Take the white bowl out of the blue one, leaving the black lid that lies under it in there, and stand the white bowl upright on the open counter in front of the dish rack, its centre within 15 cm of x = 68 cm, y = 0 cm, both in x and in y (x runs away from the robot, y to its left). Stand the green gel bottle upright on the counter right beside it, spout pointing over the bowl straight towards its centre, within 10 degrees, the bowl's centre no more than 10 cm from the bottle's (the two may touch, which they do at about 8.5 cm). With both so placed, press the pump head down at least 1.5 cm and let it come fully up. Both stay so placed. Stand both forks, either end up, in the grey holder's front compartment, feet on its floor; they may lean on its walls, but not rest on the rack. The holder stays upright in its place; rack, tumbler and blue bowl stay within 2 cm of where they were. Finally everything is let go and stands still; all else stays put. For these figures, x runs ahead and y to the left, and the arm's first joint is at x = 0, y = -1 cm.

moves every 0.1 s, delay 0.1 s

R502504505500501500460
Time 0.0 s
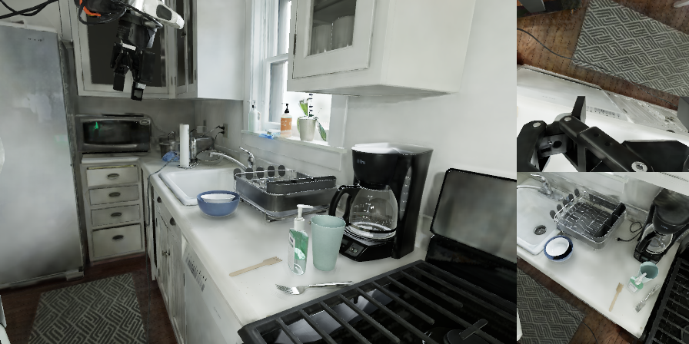C512 R424497417476597507428477566088e395433302

R505507510500502500460
R511515521501505500460
R516522530502508500460
R515520528501508500460
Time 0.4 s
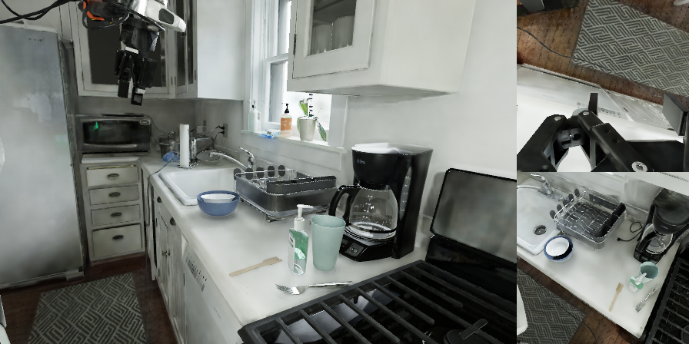C512 R427500421476597508430477567056e397432305

R516522530501508500465
R517523533502509500474
R519524538502510500484
R514517529502508500494
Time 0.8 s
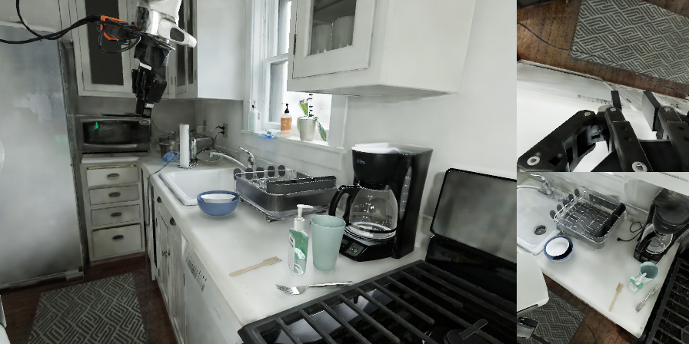C512 R431508429478597511434477572020e400431312

R514518531501509501500
R516517534502510501500
R518519540502511501500
R514514532502508501500
